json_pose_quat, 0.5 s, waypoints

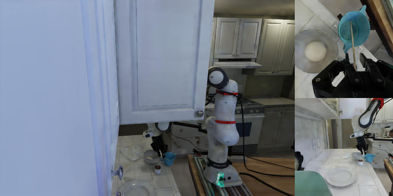R 343 -88 98, -24 6 -97, -76 61 22, 35. Camera 411 880 770, 3 -97 -25, -100 -3 0
{"arm": {"position": [0.343, -0.088, 0.098], "rotation": [0.096, 0.435, -0.892, -0.078], "gripper": 0.035}}

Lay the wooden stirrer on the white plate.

{"arm": {"position": [0.345, -0.082, 0.094], "rotation": [0.077, 0.428, -0.897, -0.083]}}
